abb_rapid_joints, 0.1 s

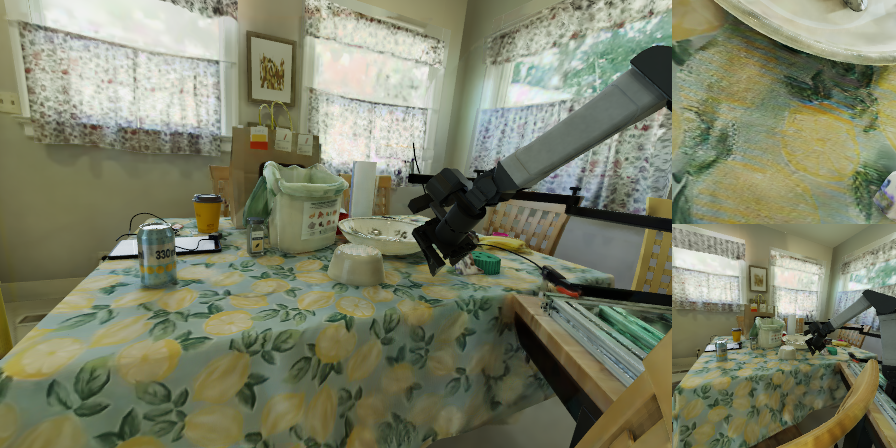R joints -40 105 62 -9 25 1, 274 -323 44, 16 -69 -71, -79 -51 33, 59. Camera 445 349 276, 14 -97 -22, -99 -16 7
MoveAbsJ [-40.0,105.2,62.5,-8.7,25.4,0.8], vmax, fine, tool0;
g_MoveTo 58.6;

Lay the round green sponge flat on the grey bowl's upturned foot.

MoveAbsJ [-45.2,107.0,68.3,-17.9,27.3,20.2], vmax, fine, tool0;
g_MoveTo 52.8;
